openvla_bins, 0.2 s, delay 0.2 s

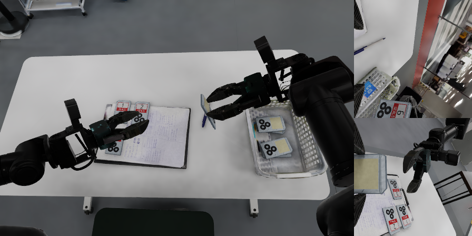R 87 -28 701, -88 32 35, 8 -64 77, 57. L -98 -4 774, 85 -38 37, 49 33 -81, 76. Camera 858, -7 -41 -91

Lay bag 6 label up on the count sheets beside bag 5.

108 127 121 123 110 141 115 137 129 116 139 147 128 205
